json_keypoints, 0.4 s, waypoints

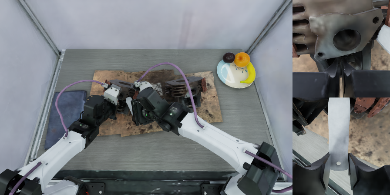R 283 67 159, 40 54 -74, 45 -82 -35, 32. L 358 160 114, 76 -39 -52, -45 -89 0, 0. Camera 38 21 842, 44 1 -90, 1 -100 -1
{"right": {"points": [234.7, 2.2, 248.3, 271.0, 88.0, 168.3, 294.6, 45.3, 150.2]}, "left": {"points": [266.1, 206.8, 175.9, 353.1, 151.5, 113.8, 362.2, 169.3, 113.8]}}

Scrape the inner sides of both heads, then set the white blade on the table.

{"right": {"points": [247.8, -19.7, 235.8, 288.9, 63.5, 159.0, 299.6, 48.5, 151.1]}, "left": {"points": [268.7, 202.4, 161.5, 355.8, 145.9, 100.5, 365.0, 163.6, 100.4]}}
